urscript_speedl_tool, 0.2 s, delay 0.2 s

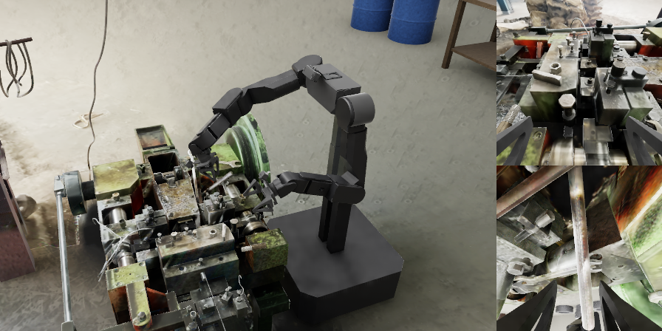R -147 1137 1582, 43 90 -12, 27 0 96, 44. L 9 1080 1327, -88 34 -33, -36 -2 93, 100. Camera 1155, 0 56 83, 100 0 0

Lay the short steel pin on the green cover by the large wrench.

speedl(in_tool([0.012, -0.004, 0.023, 0.00, 0.00, 0.00]), a=5) # right
rq_move(142) # right
speedl(in_tool([0.000, 0.000, 0.000, 0.00, 0.00, 0.00]), a=5) # left
rq_move(1) # left
